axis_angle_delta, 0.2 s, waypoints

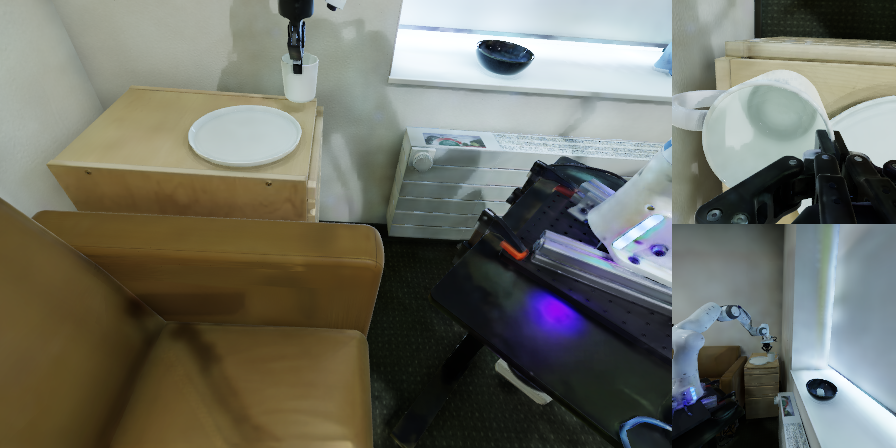R 733 115 171, 5 -6 -100, -70 71 -8, 5. Camera 103 627 484, 46 -51 -72, -70 -72 6

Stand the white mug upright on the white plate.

position: 0.3 0.1 0.0; rotation: -0.33 -0.92 0.19 0.6; gripper: 0.0
